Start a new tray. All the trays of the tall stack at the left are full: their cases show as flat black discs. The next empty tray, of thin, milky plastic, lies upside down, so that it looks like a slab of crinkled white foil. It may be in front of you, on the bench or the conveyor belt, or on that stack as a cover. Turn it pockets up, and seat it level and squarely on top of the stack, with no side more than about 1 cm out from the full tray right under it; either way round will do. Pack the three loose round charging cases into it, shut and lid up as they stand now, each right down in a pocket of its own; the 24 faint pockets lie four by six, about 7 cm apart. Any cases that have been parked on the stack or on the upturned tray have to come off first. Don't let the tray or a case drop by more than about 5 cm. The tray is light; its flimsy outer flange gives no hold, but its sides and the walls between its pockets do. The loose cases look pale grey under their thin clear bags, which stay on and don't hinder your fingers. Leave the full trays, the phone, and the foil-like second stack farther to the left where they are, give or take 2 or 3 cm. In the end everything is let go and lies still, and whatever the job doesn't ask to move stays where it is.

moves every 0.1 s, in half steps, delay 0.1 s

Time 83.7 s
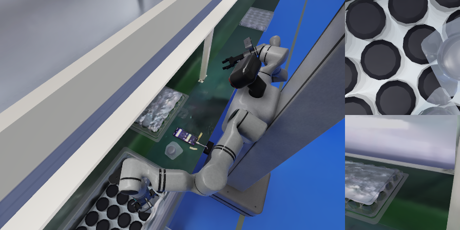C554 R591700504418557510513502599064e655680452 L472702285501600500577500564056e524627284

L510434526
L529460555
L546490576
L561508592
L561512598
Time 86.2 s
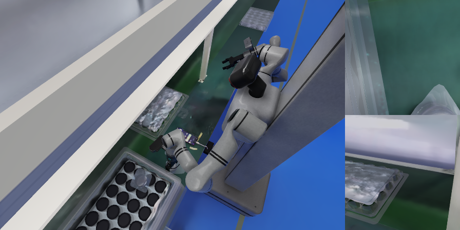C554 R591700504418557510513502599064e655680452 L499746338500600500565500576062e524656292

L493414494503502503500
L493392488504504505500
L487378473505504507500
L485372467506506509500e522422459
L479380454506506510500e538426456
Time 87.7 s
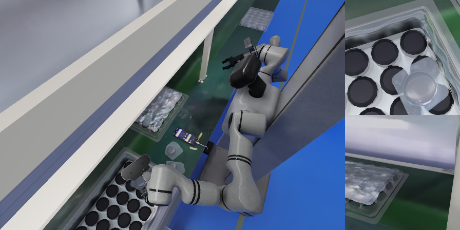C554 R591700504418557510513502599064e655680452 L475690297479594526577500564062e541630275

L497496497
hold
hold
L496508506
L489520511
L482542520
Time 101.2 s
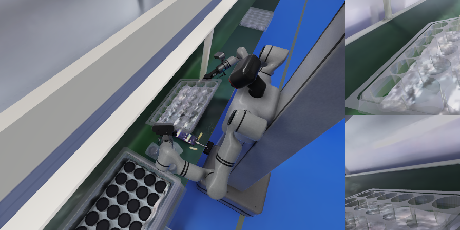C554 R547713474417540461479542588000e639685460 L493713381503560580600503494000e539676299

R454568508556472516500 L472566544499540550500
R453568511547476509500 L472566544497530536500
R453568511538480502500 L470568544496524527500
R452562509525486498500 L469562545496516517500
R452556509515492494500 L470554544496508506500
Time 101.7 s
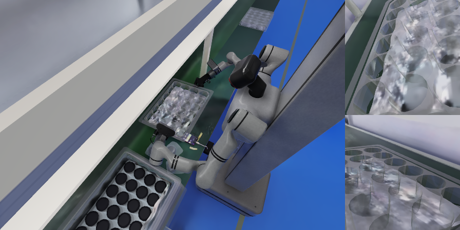C554 R537733482420551468460496592000e630685463 L483732388501566575585539465000e532679309

R458546504510496494500 L475544540495504504500
R464538502507500497500 L481538538495504504500
R472532494504500499500 L491530532
R477524490503500497500 L495520526498504501500
R483514485 L504512520
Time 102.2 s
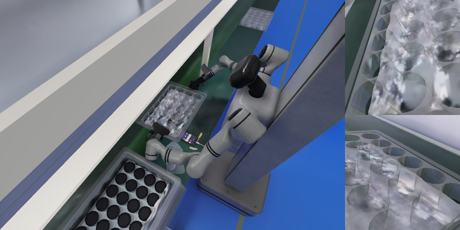C554 R529744487422558475462489592000e622685466 L475744394499570571583541462000e525678318

R490508480502496499500 L507506517498504501500
R504504494 L501502497
R517502510 L492498480
R513498510 L493496481
R500496511 L492496490
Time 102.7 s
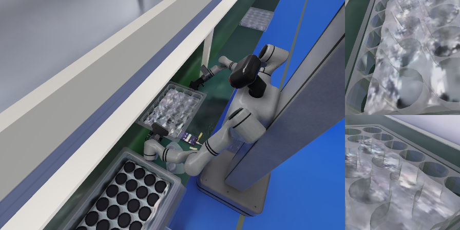C554 R530747489423559475461488591000e621684466 L474746393500571571582540460000e523677319

R497496499
R497498499
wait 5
R506484498 L503484497
R509470496 L508468493
R527448493 L521446487
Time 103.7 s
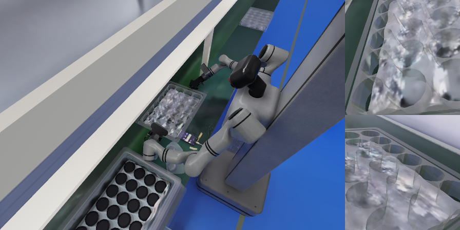C554 R530743489423558475461488591000e623684467 L474742392500570571582541460000e523677318

R539430491500500496500 L532430483496500500500
R573438488503502481540 L564454513478500500536
R604452484505504470540 L590486541465498499536
R624466482507506465540 L607500567461502501527
R631474484508506460535 L606508576460500501509
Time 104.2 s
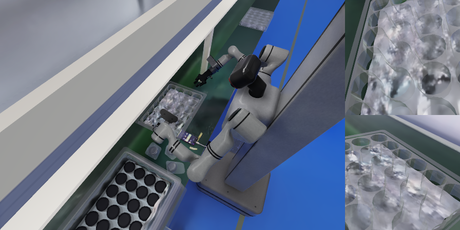C554 R546727485431568477463493593035e636682466 L489731397500581558584531456030e525677316

R621482484506506461523 L607506584460502503500
R608482489506506467511 L610504585460502503500
R577486493504504477500 L611500589460502501500e472462671
R550490495503502486500 L614500590459504499500e490440683
R522496500501500493500 L602498582464504502500
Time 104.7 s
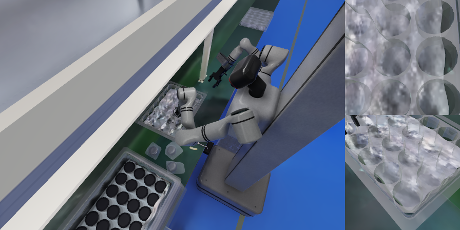C554 R571722481451586483466500594064e649676468 L517734417500597522587511452035e519673348

R509500501 L601498574468504500500
L575500552476504499500
L551498535485504500500e528444569
L523500514494500500500e506464530
L503496507
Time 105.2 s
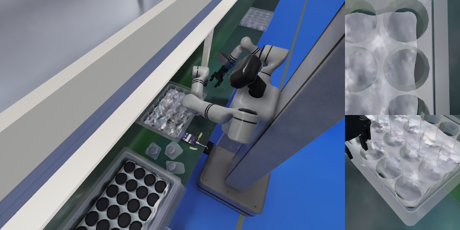C554 R573722481453587483466500594064e650675468 L535734430501600500586499449035e527659378

L496502500
hold
hold
hold
L500514500
L502528499
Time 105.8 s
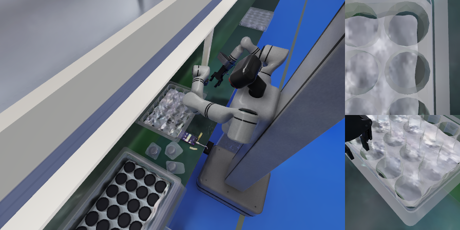C554 R573722481453587483466500594064e650675468 L535734430500600500586500450035e527658379

L504540500
L503544501e501500502
L503540501e499494503
L501532502
L501518502500498500464
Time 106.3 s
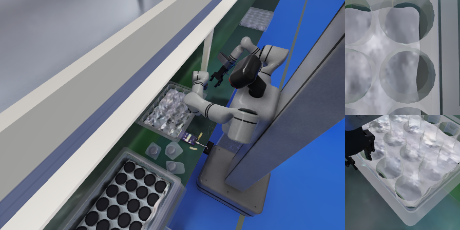C554 R573722481453587483466500594064e650675468 L535744431500600500586500450035e527659379

L502506499500500500464
L501500502500500500477e493484505
L501500502500500500494e490480506
L497496503501498502494
L496496501501500502494
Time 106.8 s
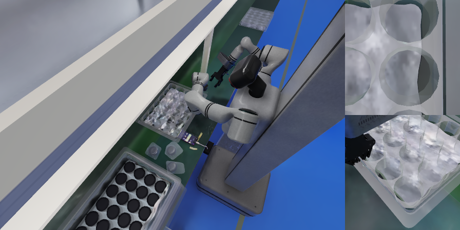C554 R573722481453587483466500594064e650675468 L536746431500600500587500450006e526657379

L500482500
L500468500
L496432495e468452500
L493406488e457438496
L475400454
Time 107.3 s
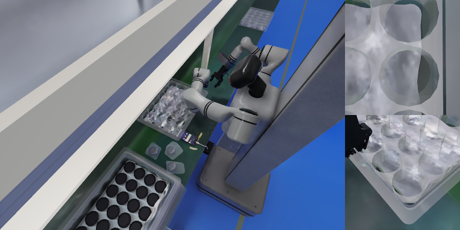C554 R573722481453587483466500594064e650675468 L536736430501600500586499450006e522653378

L466406421
L456414397
L455416395
L458418392
L459418389
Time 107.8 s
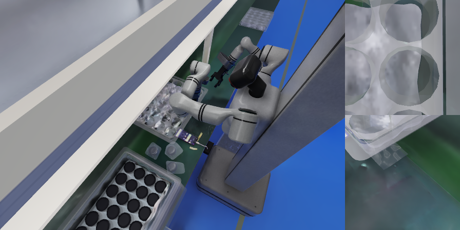C554 R573722481453587483466500594064e650675468 L528711409500600501586501449006e507643363

L459426387
L456432386496500500494e467434392
L453448383e477434378
L446456384
L443474376
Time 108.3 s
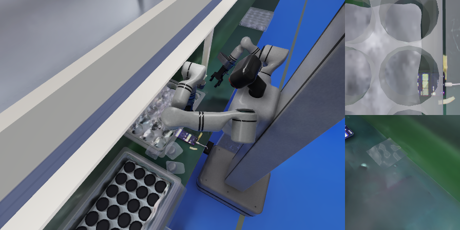C554 R573722481453587483466500594064e650675468 L517694382500600501585501448006e500631336

L442486372
L442500368496494500495e543472355
L443506370497494499495e557470363
L447506368497494497495
L452508366497492497494
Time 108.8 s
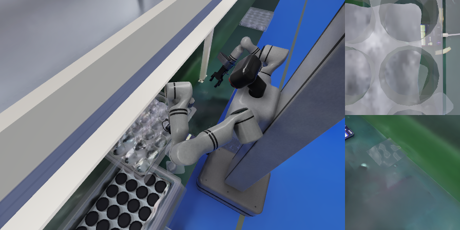C554 R573722481453587483466500594064e650675468 L500691352499600501584502446006e508626303

L461510367497492497495
L467512365497494497494
L474512366499494496494
L478512366499494496495
L481514367499494496495
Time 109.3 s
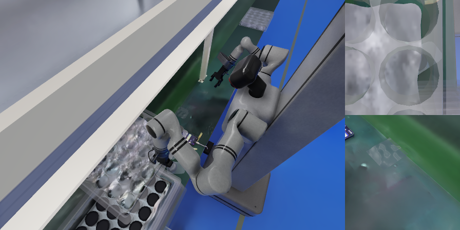C554 R573722481453587483466500594064e650675468 L488693317499600500585501447006e525626283

L479514368501494497494
L478512371
L477512373
L476508387
L476506398
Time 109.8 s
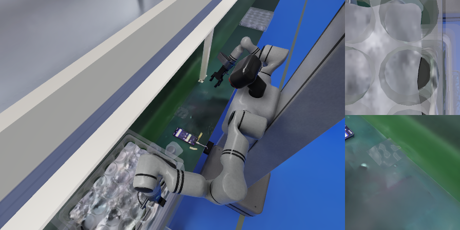C554 R573722481453587483466500594064e650675468 L482696281500600500585500448006e533625279

L477502434
L481500463
L485498489
L489496500
L491496506
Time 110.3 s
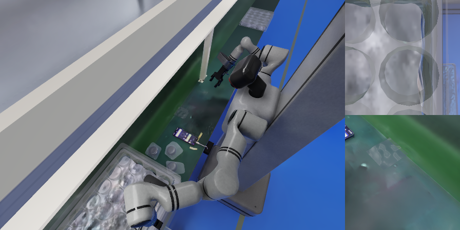C554 R573722481453587483466500594064e650675468 L480697267501600500586500449006e529625281

L491498506
L491498506
L491498506
L494496502
hold
hold
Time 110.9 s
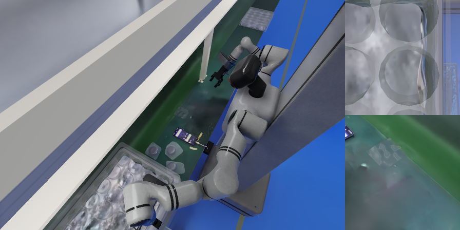C554 R573722481453587483466500594064e650675468 L479696267500600500586500449006e528624281

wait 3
L498510501
L496518501
L499524503
L499524503
L500522500
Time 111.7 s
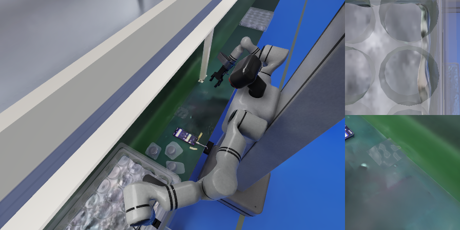C554 R573722481453587483466500594064e650675468 L478699268499600500586501449006e528626281

L502520499
L502512499499500498526
L504506499499500498526
L502502499500500500520
L503502501500500500505
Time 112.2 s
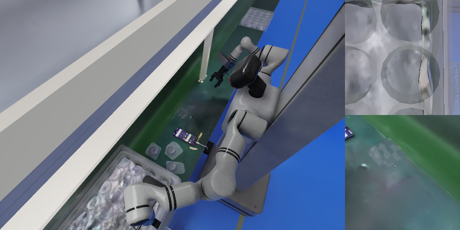C554 R573722481453587483466500594064e650675468 L478702268500600500586500449028e528627281

hold
hold
L502488499
L502474499
L501450508500498500500
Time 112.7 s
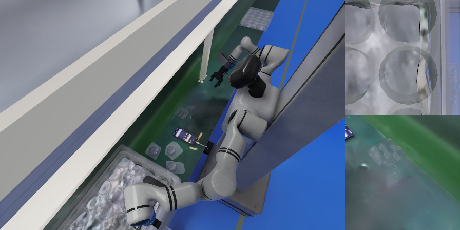C554 R573722481453587483466500594064e650675468 L478701268500600500586500449030e528626281

L502434516500496500500
L510442541498490501500
L519460563498484501500
L534482579499480498500
L539494590499476498500
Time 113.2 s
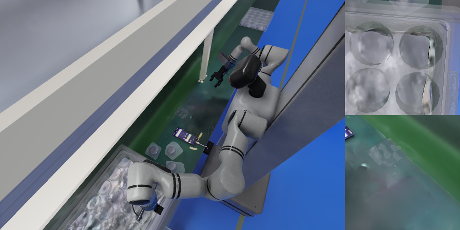C554 R573722481453587483466500594064e650675468 L481689279500600500591500460030e531621280

L543500606500474500500
L546502613500472500500
L546508615499470498533
L543512616500468500533
L538530605500464500522
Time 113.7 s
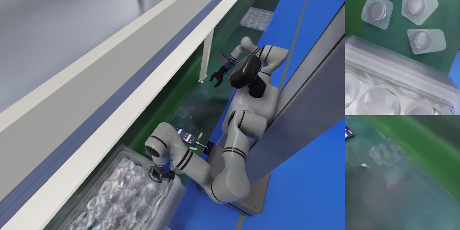C554 R573722481453587483466500594064e650675468 L492689308500600499600500490050e533622279

L537546591502460499506
L533566571503454501500
L528582553501450502500
L528602536500444500500
L525614529502442499500
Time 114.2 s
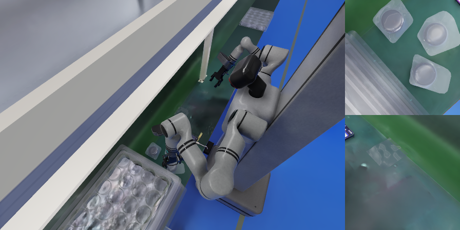C554 R573722481453587483466500594064e650675468 L500706326500600499593500537063e527629282

L526612522502444499500
L526606522502446499500
L520576518502462499500
L514550514502478499500
L504524505500490500500
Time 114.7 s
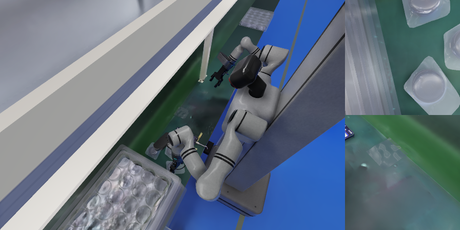C554 R573722481453587483466500594064e650675468 L506730331500600500567500574063e528646284

L503508501
hold
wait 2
L499512503
L498526505
L495544509
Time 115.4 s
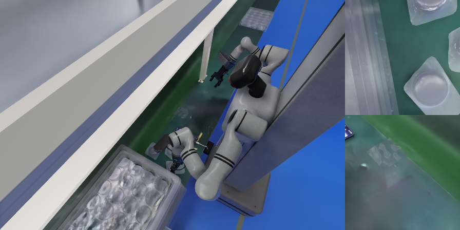C554 R573722481453587483466500594064e650675468 L506734331500600500565500576063e529650285

L492558512
L491558515
L490552517
L485534521
L479518523
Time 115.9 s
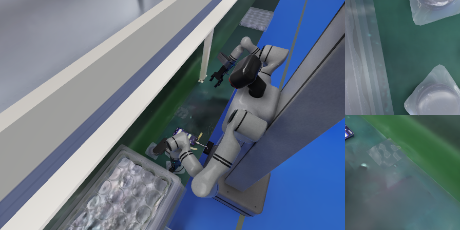C554 R573722481453587483466500594064e650675468 L503747334501600499565500576063e528658289

L477508522
L479506522
L486504514501500502460
L495500509501500502460
L499500503500500500460
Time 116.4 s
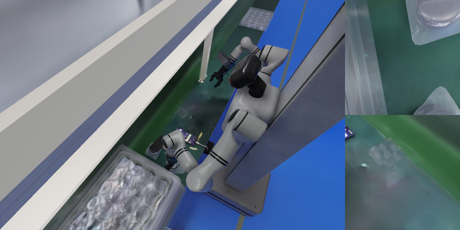C554 R573722481453587483466500594064e650675468 L499749338500600500565500576056e525660293

L500500500500500500460
L502486499500500500460
L502474499
L499444496500502500490
L497418493500506500490e478440483
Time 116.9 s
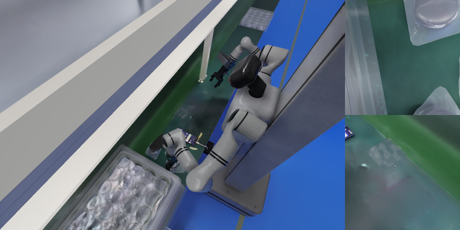C554 R573722481453587483466500594064e650675468 L499745338500600500565500576056e524657293

L493392481498518501490e478416477
L489376472498526501490
L488370466499532503490
L492368460499536503490
L491376452498534501490
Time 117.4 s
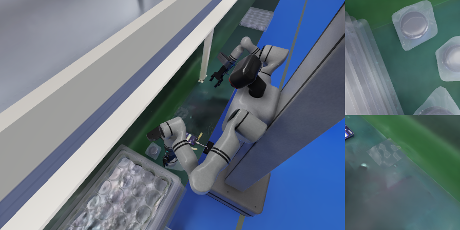C554 R573722481453587483466500594064e650675468 L497716334500600501581499559056e522638287

L487384447497532499490
L479406433497524499490
L474424424498520501490
L467450408498512501490
L461468397498506501490
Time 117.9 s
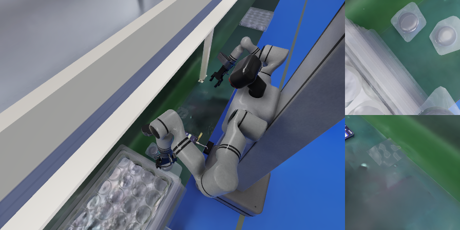C554 R573722481453587483466500594064e650675468 L492691318500600501594500535056e527621282

L455488384
L450498382
L452504388
L454504398
L456502412
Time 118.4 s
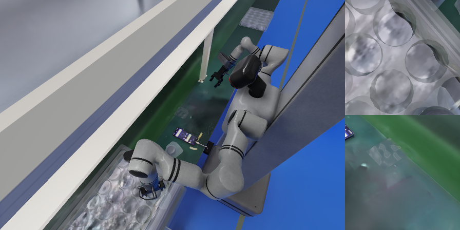C554 R573722481453587483466500594064e650675468 L479689289500600500595500533056e529620281

L458502424
L468500448
L476500467
L486498486
L494498500
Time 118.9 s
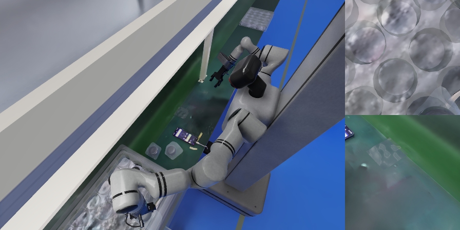C554 R573722481453587483466500594064e650675468 L472689273500600500594500534056e521620288

hold
hold
hold
L501508502
L500516504
L499524503
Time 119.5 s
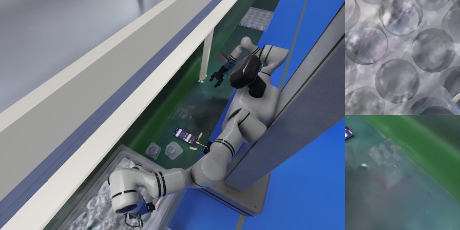C554 R573722481453587483466500594064e650675468 L472690273500600500594500533056e520620288

L499524503
L501522502
L500520500
L500512500500500500514
L498504501500500500509
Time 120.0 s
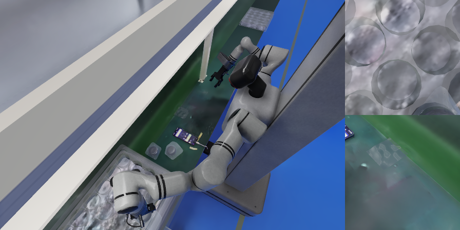C554 R573722481453587483466500594064e650675468 L472695273500600500594500533056e521623287

L498500501500500500507
hold
hold
hold
L502486499
L502472499
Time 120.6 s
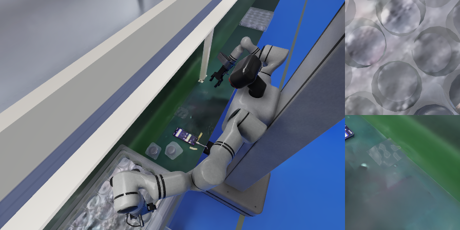C554 R573722481453587483466500594064e650675468 L471695274500600500594500533062e521623287

L504460516
L510454530500502500500
L524464553500508500500
L532478569500508500500
L543494580500510500500
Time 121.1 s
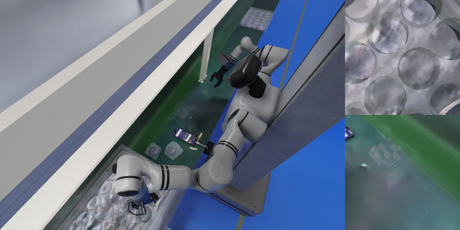C554 R573722481453587483466500594064e650675468 L475687283500600500595500531062e524619285

L546500587500510500500
L549504599500512500500
L550506607500512500500
L549516610502512499500
L545524611502512499500
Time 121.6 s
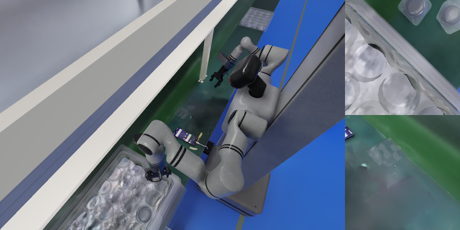C554 R573722481453587483466500594064e650675468 L487688308500600499597500523062e529620282

L538546605500510500500
L530560602500510500500
L522580592503508501500
L516592588503506501500
L519604583
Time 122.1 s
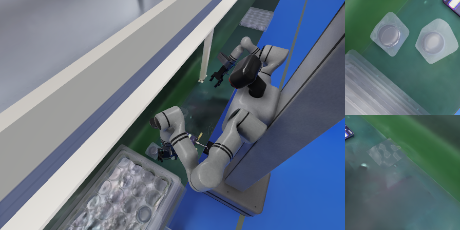C554 R573722481453587483466500594064e650675468 L495704332500600499598500518062e520629288

L515606585
L514598576
L513588570
L510562552
L508540536
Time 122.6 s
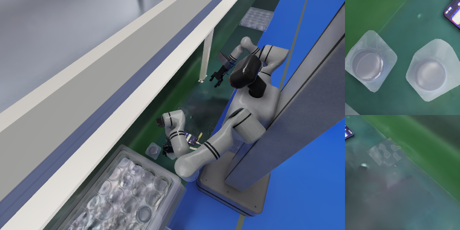C554 R573722481453587483466500594064e650675468 L499728350500600499599500517062e512647300

L502518516
L500506506
hold
hold
hold
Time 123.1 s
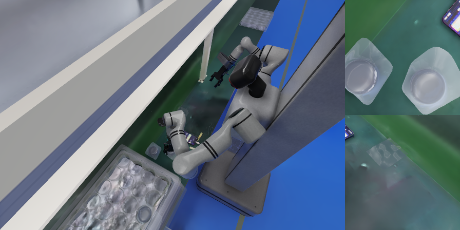C554 R573722481453587483466500594064e650675468 L500732353500600499599500517062e512652303

hold
L500512504
L499526507
L500546511
L500562515
L501562519
L500554522
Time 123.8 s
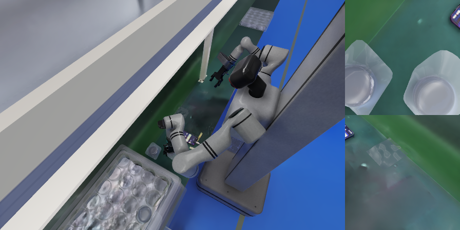C554 R573722481453587483466500594064e650675468 L499743355500600499599500517062e513657306

L497532529
L496514534
L495506535
L497506529
L499502518501500502460
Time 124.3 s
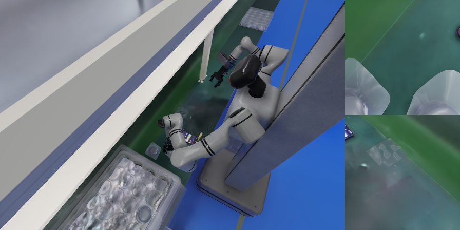C554 R573722481453587483466500594064e650675468 L498749362500600499599500517062e512661312

L500500506500500500460
L502500499500500500460
L502498499500500500460
L501482497500500500460
L499468498
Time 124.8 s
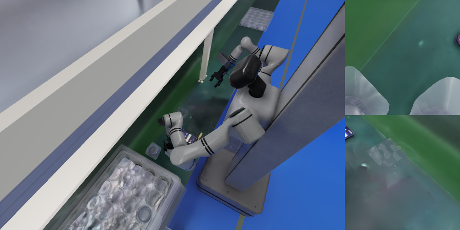C554 R573722481453587483466500594064e650675468 L498749364500600500599500516056e511661313

L495436493
L496410484
L489398451
L488396423
L487398404e517408420
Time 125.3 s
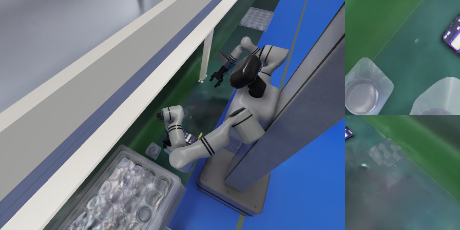C554 R573722481453587483466500594064e650675468 L497729358500600501599500516056e510650307

L487400404e529404422
L487398404
L489398403
L488404401
L487410399497494499490
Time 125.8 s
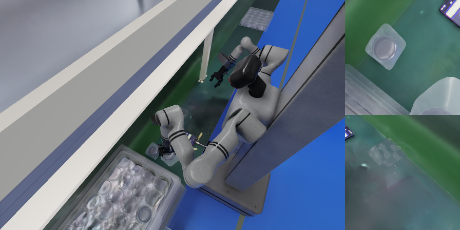C554 R573722481453587483466500594064e650675468 L494703335500600501599500515056e518629289

L483432395497490499490
L477448391497488499490
L472472382497484499490
L464490379500482500490
L464502385499480498490e511510491
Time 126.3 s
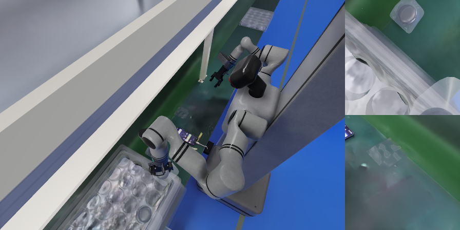C554 R573722481453587483466500594064e650675468 L487689308500600500597500522056e530619281

L465506398499482498490
L475506432500488500490
L483502457500492500490
L491500482
L497500497
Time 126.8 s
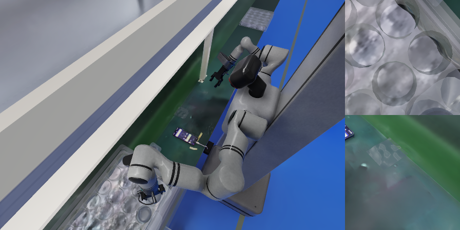C554 R573722481453587483466500594064e650675468 L480690288500600500594500533056e530620281

hold
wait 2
L501508502
L501516502
L500522500
L500522500
